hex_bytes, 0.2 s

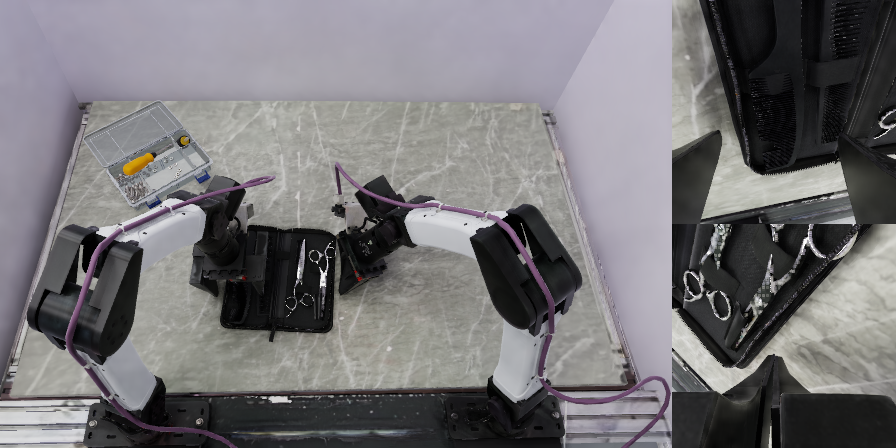R 48 930 414, -58 81 -6, 71 55 44, 0. L -155 928 407, 19 98 7, 98 -19 -4, 88. Camera 960, 3 86 51, 100 -4 0

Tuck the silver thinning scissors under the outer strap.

80D7EB831800800800FFF800806824800800800008
